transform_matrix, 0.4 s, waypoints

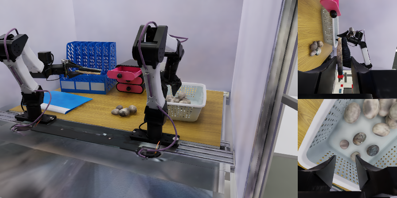R 249 -303 120, 36 25 -90, 68 -73 7, 45. L 245 189 204, 58 -82 -2, 2 -1 100, 32. Camera -763 -522 493, 89 28 -36, 31 -95 0
right matrix: 0.635 0.683 0.360 0.249 0.639 -0.727 0.253 -0.303 0.434 0.069 -0.898 0.120; gripper: 0.045
left matrix: 0.818 0.018 0.575 0.245 0.575 -0.011 -0.818 0.189 -0.009 1.000 -0.020 0.204; gripper: 0.032

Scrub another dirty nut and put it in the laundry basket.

right matrix: 0.010 0.956 0.292 0.239 0.856 -0.160 0.492 -0.253 0.518 0.245 -0.820 0.170; gripper: 0.068
left matrix: 0.818 0.019 0.575 0.245 0.575 -0.010 -0.818 0.189 -0.010 1.000 -0.019 0.205; gripper: 0.000
